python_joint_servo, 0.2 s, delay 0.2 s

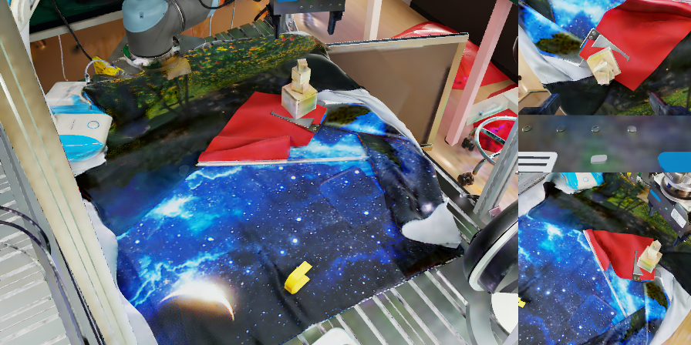R joints 14 -99 96 -86 -90 38, 374 215 235, -1 0 -100, -38 -92 1, 107. Camera 1196 -382 930, -57 34 -75, 51 86 0
arm.servo_j([0.253, -1.728, 1.668, -1.498, -1.578, 0.660])
arm.gripper.move(0.107)

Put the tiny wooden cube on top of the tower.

arm.servo_j([0.252, -1.727, 1.666, -1.498, -1.577, 0.660])
arm.gripper.move(0.108)
